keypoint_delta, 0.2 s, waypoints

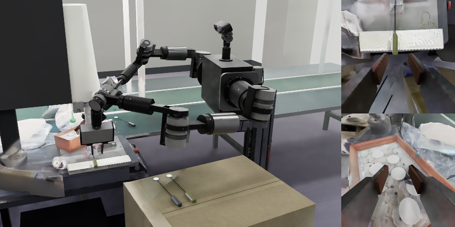R -504 762 1815, -73 57 -38, -46 0 89, 35. L -331 721 1476, -13 90 41, 95 0 30, 35. Base. Camera 865, 0 34 94, 100 0 0

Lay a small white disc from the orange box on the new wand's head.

R501500500491500515507500484 L500500500496500499504500501
